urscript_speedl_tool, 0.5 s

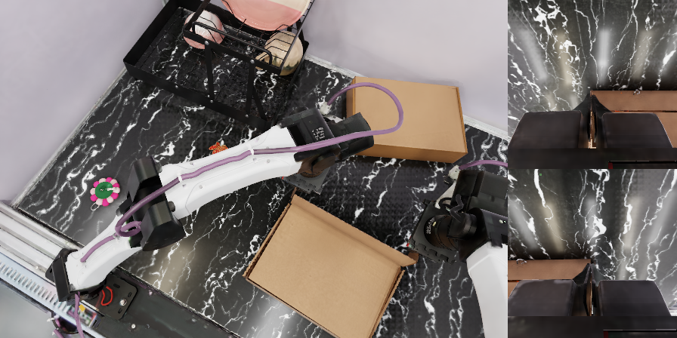R 319 672 88, 12 97 21, 88 0 -48, 1. L 95 667 217, 11 97 22, 88 1 -47, 1. Camera 750, -1 94 35, 100 1 0

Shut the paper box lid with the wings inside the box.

speedl(in_tool([0.002, 0.001, 0.000, 0.00, 0.00, 0.00]), a=5) # right
rq_move(255) # right
speedl(in_tool([0.002, 0.003, -0.002, 0.00, 0.00, 0.00]), a=5) # left
rq_move(255) # left
